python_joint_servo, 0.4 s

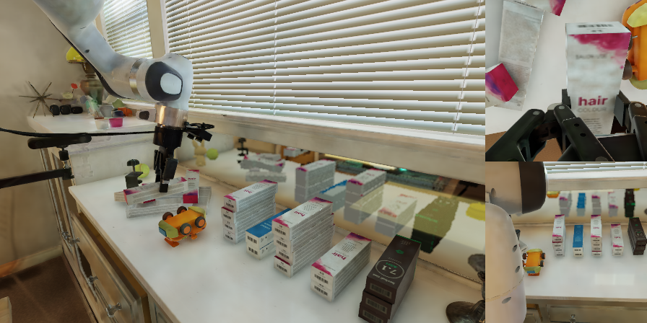R joints -7 18 29 -114 -4 117 -145, 503 206 117, -24 3 -97, -18 -98 2, 45. Camera 215 -469 388, 63 72 -28, 75 -66 -2
arm.servo_j([-0.130, 0.319, 0.507, -1.986, -0.062, 2.049, -2.538])
arm.gripper.move(0.045)

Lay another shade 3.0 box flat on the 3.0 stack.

arm.servo_j([-0.141, 0.324, 0.513, -1.980, -0.037, 2.036, -2.540])
arm.gripper.move(0.005)
